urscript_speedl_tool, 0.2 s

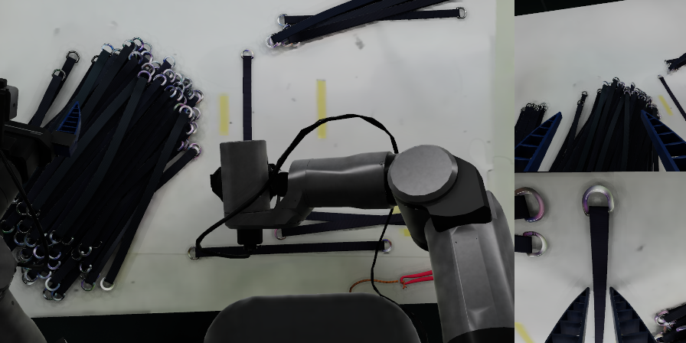R -16 1157 203, 0 98 17, -100 1 -4, 25. L -324 922 275, 19 59 79, 98 -2 -21, 102. Camera 1172, 0 98 18, 100 0 0

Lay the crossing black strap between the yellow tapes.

speedl(in_tool([0.001, -0.001, -0.005, 0.00, 0.00, 0.00]), a=5) # right
rq_move(178) # right
speedl(in_tool([0.000, 0.000, 0.000, 0.00, 0.00, 0.00]), a=5) # left
rq_move(0) # left
